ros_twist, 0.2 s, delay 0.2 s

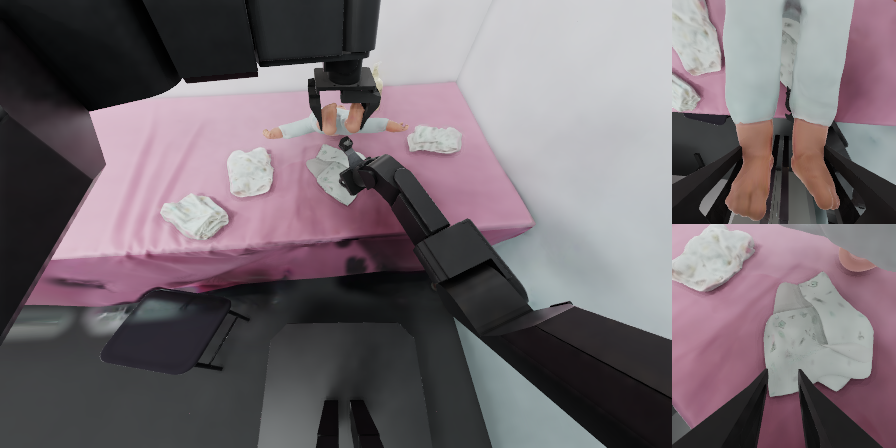R 656 -9 87, 52 42 -74, 64 -77 1, 33. L 623 11 298, -1 4 -100, 11 -99 -4, 80. Base. Camera 220 24 581, 49 0 -87, -1 -100 0

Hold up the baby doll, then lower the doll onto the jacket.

right_twist: {linear: {x: -0.070, y: -0.129, z: 0.008}, angular: {x: 0.03, y: -0.02, z: -0.13}}
right_gripper: {position: 0.034}
left_twist: {linear: {x: 0.004, y: 0.000, z: 0.000}, angular: {x: 0.01, y: -0.01, z: -0.01}}
left_gripper: {position: 0.041}
cmd_vel: {linear: {x: 0.000, y: 0.000}, angular: {z: 0.00}}
